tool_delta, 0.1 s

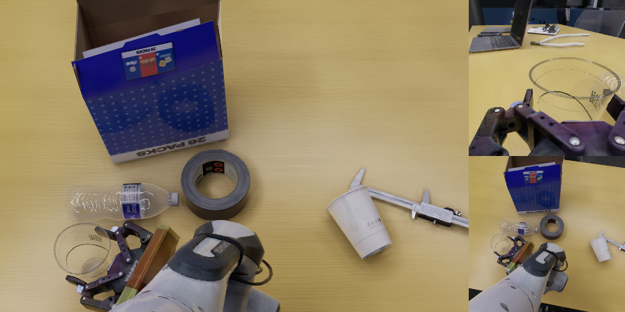R -254 927 355, -91 16 39, 39 0 92, 88. Camera 1001, 0 86 51, 100 0 0

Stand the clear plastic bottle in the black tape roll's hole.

R509499442500495500499
